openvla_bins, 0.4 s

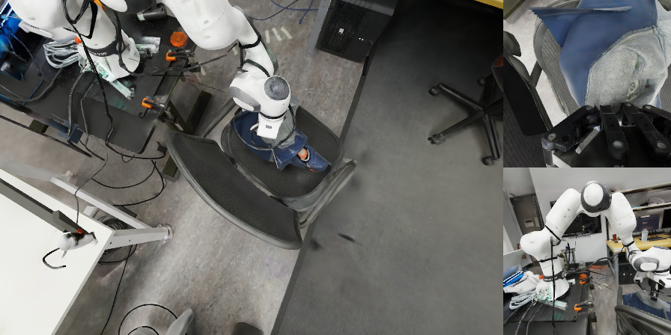R 66 -145 1041, -1 19 98, 84 -53 11, 14. Camera 930, -1 -20 -98

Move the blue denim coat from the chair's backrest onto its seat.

128 128 128 128 128 128 1
